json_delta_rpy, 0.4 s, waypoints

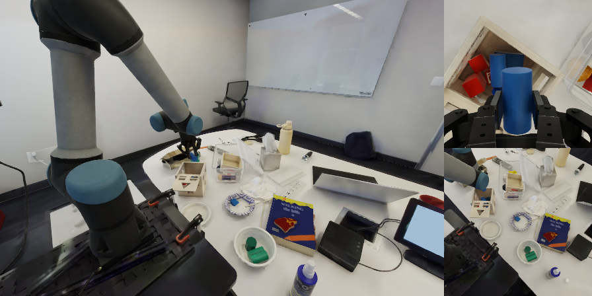R 432 221 217, 13 -3 -99, 96 -25 13, 27. Camera -24 -466 663, 63 63 -45, 70 -71 -2

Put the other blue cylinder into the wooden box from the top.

{"arm": {"position": {"x": -0.5, "y": 0.4, "z": -62.8}, "rotation": {"roll": 0.0, "pitch": 0.3, "yaw": -0.1}, "grip": 0.01}}
